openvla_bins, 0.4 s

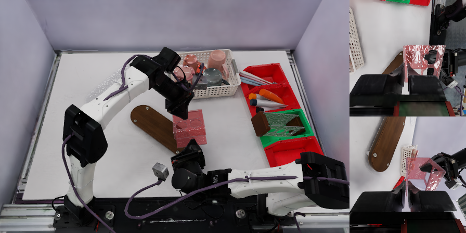R 56 92 873, -28 -59 76, -16 -75 -64, 4. L 38 -6 889, 70 51 50, 4 67 -74, 9. Camera 946, 0 -52 -86

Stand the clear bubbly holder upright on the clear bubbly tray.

128 128 128 128 128 128 113 128 128 127 127 127 128 0
